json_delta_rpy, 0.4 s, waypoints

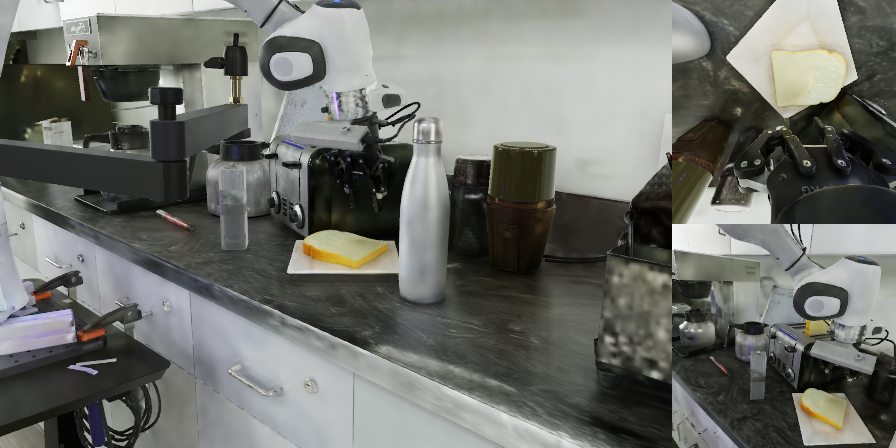R 548 -364 97, 27 5 -96, -15 99 1, 46. Camera -230 -1085 332, 67 69 -25, 72 -70 0

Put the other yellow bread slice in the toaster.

{"arm": {"position": {"x": 21.8, "y": 3.0, "z": -37.1}, "rotation": {"roll": 0.8, "pitch": 2.2, "yaw": 7.4}}}
